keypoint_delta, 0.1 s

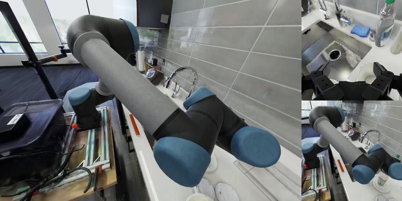R 273 366 323, 19 66 73, 89 20 -42, 85. Camera 565, 3 56 83, 100 -5 0

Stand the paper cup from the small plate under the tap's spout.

R503536444517500502524470509
